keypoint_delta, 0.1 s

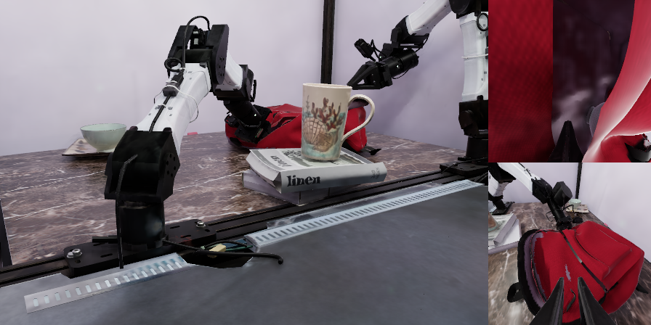R 311 98 1251, -90 39 -19, -23 -5 97, 21. L 62 243 1197, 47 66 59, 52 -74 42, 0. Camera 269, 0 25 97, 100 1 0

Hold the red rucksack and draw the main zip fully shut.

R504520498516525492514530501 L488509497493511494493510492
